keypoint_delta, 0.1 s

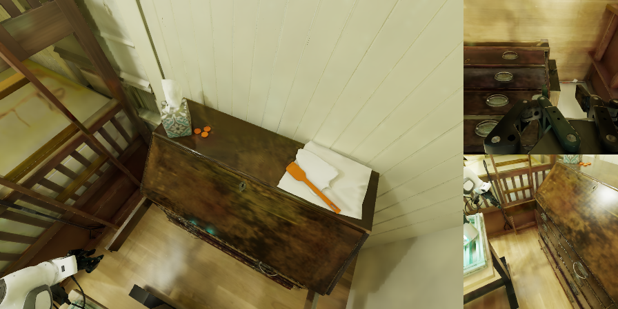R -616 1010 64, 18 92 35, -89 1 46, 45. Camera 1021, 0 86 51, 100 0 0

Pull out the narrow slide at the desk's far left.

done
